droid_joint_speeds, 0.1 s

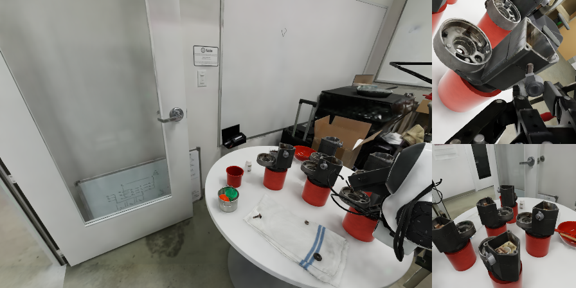R joints -6 46 44 -136 -72 88 -41, 315 62 225, 10 -88 -47, -69 -40 60, 22. Camera 333 716 607, 71 -53 -46, -59 -81 2

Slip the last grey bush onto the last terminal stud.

[-0.03, -0.01, -0.02, -0.02, -0.04, 0.02, -0.02, 0.99]
